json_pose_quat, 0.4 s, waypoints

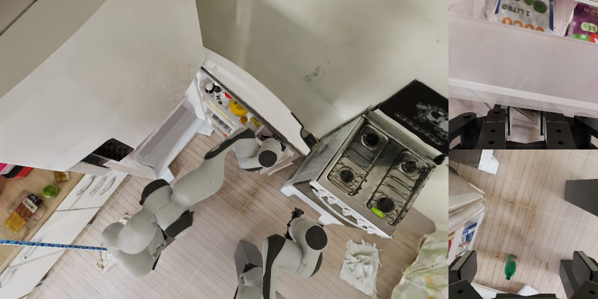R 337 -293 315, 3 1 -100, -100 0 -3, 85. L 697 -121 197, 49 -8 -87, 13 99 -2, 21. Camera 339 8 1475, 17 7 -98, 36 -93 0
{"right": {"position": [0.337, -0.293, 0.315], "rotation": [0.014, -0.708, 0.706, -0.006], "gripper": 0.085}, "left": {"position": [0.697, -0.121, 0.197], "rotation": [0.256, 0.062, 0.964, -0.027], "gripper": 0.021}}

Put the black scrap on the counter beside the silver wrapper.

{"left": {"position": [0.692, -0.119, 0.227], "rotation": [0.300, 0.085, 0.949, -0.040], "gripper": 0.011}}
